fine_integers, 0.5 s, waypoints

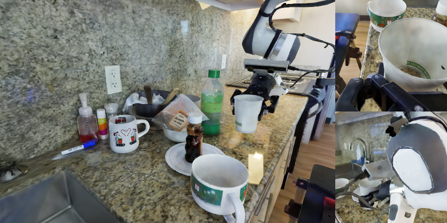R 386 -153 126, -2 87 -50, 100 3 1, 76. Camera 206 437 338, 62 -71 -33, -76 -65 -1
38559,-15274,12553,-15523,-16055,-9119,7642

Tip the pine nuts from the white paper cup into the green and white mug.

38613,-15566,12622,-15441,-15920,-8942,7620
